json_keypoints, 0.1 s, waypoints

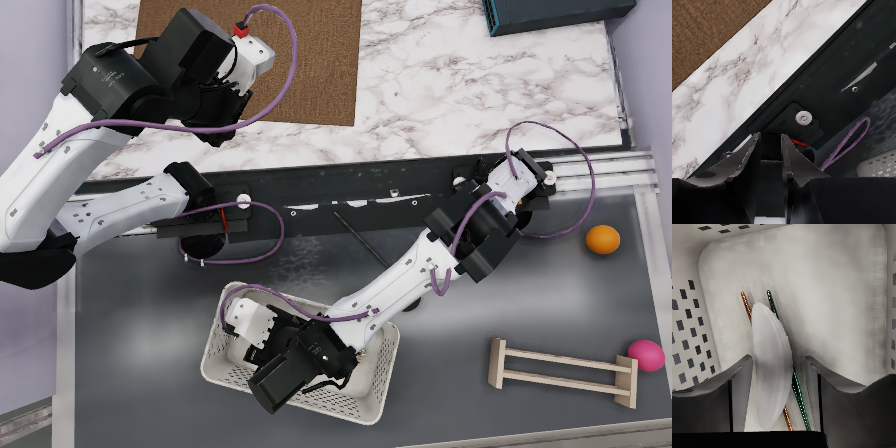R -276 157 26, 8 56 -83, 88 -43 -20, 43. L 88 200 186, 26 -30 -92, -72 -70 3, 18. Camera -176 42 849, 14 -1 -99, -8 -100 0
{"right": {"points": [-285.3, 90.6, 125.0, -303.5, 170.9, 32.1, -247.6, 144.0, 19.5]}, "left": {"points": [57.4, 236.1, 296.4, 74.6, 186.3, 186.9, 102.2, 213.1, 185.8]}}

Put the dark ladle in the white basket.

{"right": {"points": [-286.7, 91.7, 129.2, -306.1, 174.2, 38.3, -249.8, 147.0, 24.3]}, "left": {"points": [57.0, 236.5, 296.5, 74.6, 186.7, 187.1, 102.0, 213.6, 186.0]}}
